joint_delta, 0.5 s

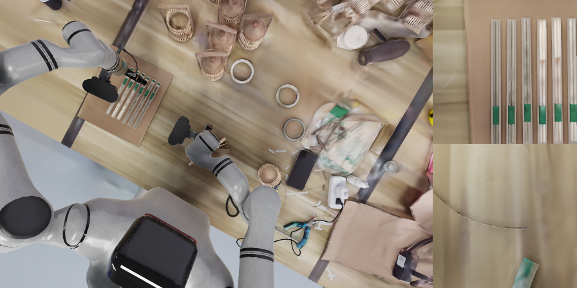R joints 72 129 -145 -46 -122 -62 160, 252 56 19, 2 9 -100, 100 -1 2, 38. L joints -42 -61 149 75 89 59 -28, 312 368 121, 0 0 -100, -1 100 0, 65. Camera 295 20 961, -5 -3 -100, 50 -86 0

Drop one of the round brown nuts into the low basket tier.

R522501468520540525504473 L500500500500500500500501
